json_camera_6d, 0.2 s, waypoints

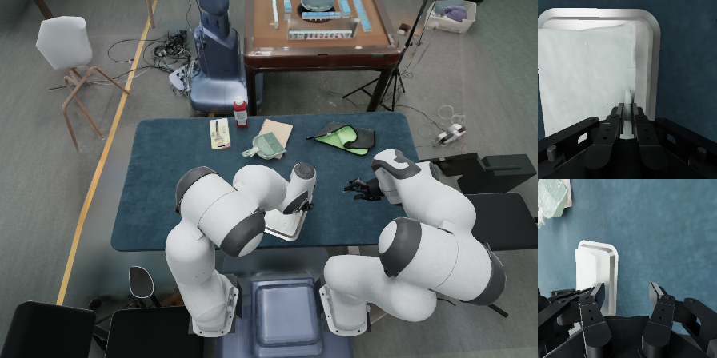R 333 59 1169, -55 24 80, 78 49 39, 55. L 116 125 1240, 0 46 89, 93 32 -17, 9. Camera 1217, 0 -48 -88
{"right": {"position": [0.333, 0.059, 1.169], "rotation": [0.298, -0.838, 0.458, 0.780, 0.490, 0.389], "gripper": 0.055}, "left": {"position": [0.116, 0.125, 1.240], "rotation": [0.366, -0.824, 0.432, 0.931, 0.325, -0.169], "gripper": 0.009}}

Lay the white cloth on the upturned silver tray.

{"right": {"position": [0.333, 0.059, 1.169], "rotation": [0.298, -0.837, 0.459, 0.780, 0.491, 0.389], "gripper": 0.055}, "left": {"position": [0.140, 0.137, 1.262], "rotation": [0.368, -0.819, 0.441, 0.930, 0.324, -0.175], "gripper": 0.003}}
